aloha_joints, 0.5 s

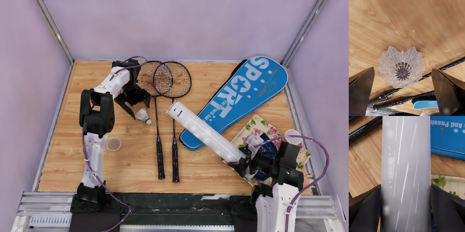R joints -20 28 24 -54 -62 -55, 154 -218 133, 55 74 -40, 80 -60 0, 64. L joints -13 134 114 -72 3 -59, 411 177 43, -6 -3 -100, 73 -68 -2, 81. Camera -162 14 982, 50 0 -86, 1 -100 1
[-0.225, 2.346, 1.985, -1.255, 0.044, -1.032, 0.93, -0.351, 0.483, 0.412, -0.950, -1.089, -0.959, 0.73]

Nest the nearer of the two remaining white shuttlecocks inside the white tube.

[-0.217, 2.342, 1.936, -1.211, 0.044, -1.035, 0.92, -0.351, 0.483, 0.412, -0.950, -1.089, -0.959, 0.50]
